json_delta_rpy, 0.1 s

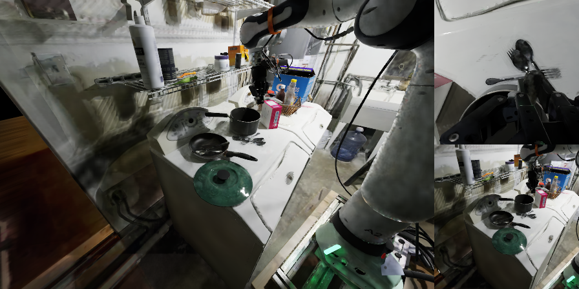R 536 -142 223, -30 -1 -95, -2 100 0, 19. Camera 79 477 478, 65 -49 -58, -60 -80 2

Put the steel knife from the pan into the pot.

{"arm": {"position": {"x": -0.1, "y": 0.3, "z": -16.2}, "rotation": {"roll": 0.0, "pitch": -0.2, "yaw": 0.0}, "grip": 0.00}}
